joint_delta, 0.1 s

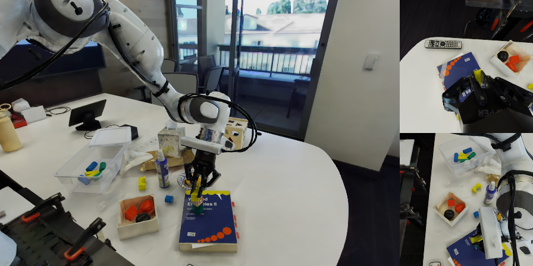R joints -3 54 -23 -92 5 112 -29, 474 -248 142, -56 -2 -83, -4 100 1, 23. Camera 9 -546 638, 77 46 -44, 51 -86 -2

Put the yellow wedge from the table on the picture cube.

R500500500500500500500514
